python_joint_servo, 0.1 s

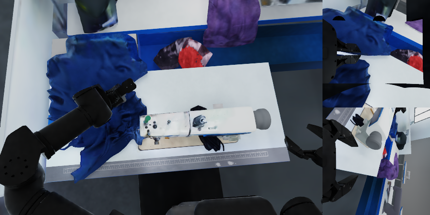R joints 42 -8 -63 -140 -13 38 68, 268 -462 156, 76 28 -59, 37 -93 4, 108. L joints 72 124 50 -104 64 43 3, 543 292 52, 50 0 -87, -77 -46 -44, 9. Camera 240 121 948, 21 -3 -98, -8 -100 1
right.servo_j([0.741, -0.140, -1.093, -2.436, -0.234, 0.672, 1.187])
right.gripper.move(0.108)
left.servo_j([1.253, 2.165, 0.877, -1.822, 1.118, 0.755, 0.052])
left.gripper.move(0.009)

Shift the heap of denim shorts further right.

left.servo_j([1.266, 2.169, 0.875, -1.813, 1.115, 0.744, 0.057])
left.gripper.move(0.000)
